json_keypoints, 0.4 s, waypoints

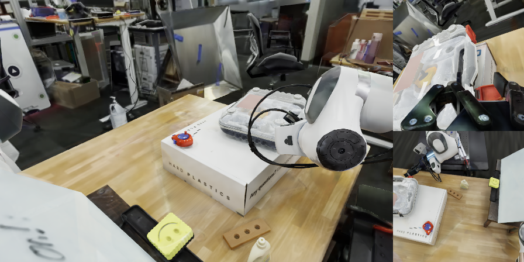R 361 -236 179, 28 -88 -38, -86 -6 -51, 50. Camera 276 455 538, 47 -73 -50, -85 -53 -3
{"arm": {"points": [327.1, -130.9, 225.3, 391.2, -234.5, 197.1, 330.6, -238.4, 161.5]}}

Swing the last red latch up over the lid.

{"arm": {"points": [319.6, -131.2, 261.5, 377.6, -236.0, 225.8, 318.9, -231.8, 187.3]}}
